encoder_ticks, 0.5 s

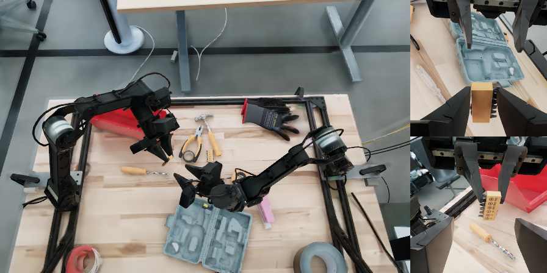R joints 16 120 67 38 57 40, 8 66 152, 67 73 -15, 61 -65 -46, 51. L joints 36 115 84 -77 59 74, 68 110 146, -79 -38 -49, -61 61 52, 25. Camera -323 53 1052, 44 -7 -89, -14 -99 1
2225,3415,2806,2483,2693,2507,51,2459,3354,3007,1175,2721,2886,25

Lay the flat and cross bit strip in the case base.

2227,3437,2846,2455,2708,2536,50,2467,3352,2974,1185,2801,2912,0
